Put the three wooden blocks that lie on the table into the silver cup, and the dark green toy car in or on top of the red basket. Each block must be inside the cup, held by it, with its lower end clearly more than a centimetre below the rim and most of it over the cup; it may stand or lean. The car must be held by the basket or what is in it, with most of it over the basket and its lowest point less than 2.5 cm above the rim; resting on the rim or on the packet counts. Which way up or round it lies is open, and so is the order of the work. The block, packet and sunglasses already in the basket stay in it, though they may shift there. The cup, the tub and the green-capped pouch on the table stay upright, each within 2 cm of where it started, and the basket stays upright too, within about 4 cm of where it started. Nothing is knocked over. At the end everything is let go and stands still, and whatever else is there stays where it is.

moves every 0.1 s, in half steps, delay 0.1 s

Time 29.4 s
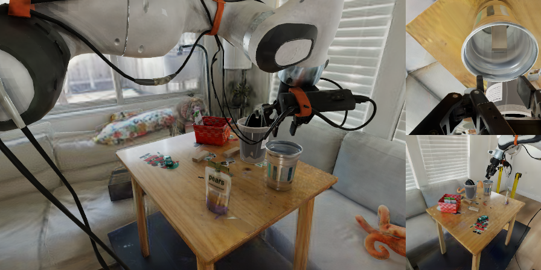C521 R551558403503592539401508490045e441504324

R412526522480428459500
R399544528477418451500
R392554530476412447500
R392558530474408446500
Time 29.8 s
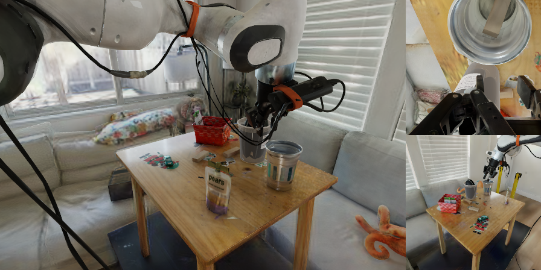C521 R539562411509593535416526451045e432499323

R395558529472408444500
R407558535470406444500
R419556545468406445500
R435552558464406448500
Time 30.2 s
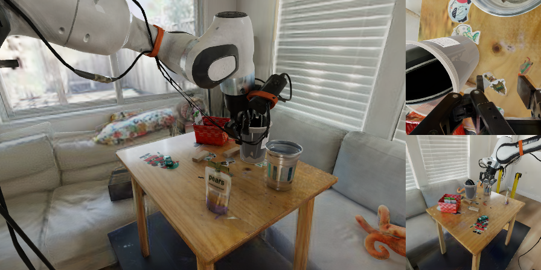C521 R525571419519594529458535416045e423495323

R450550572462406448500
R469548587463408452500
R486546600461410454500
R502544601465422462500
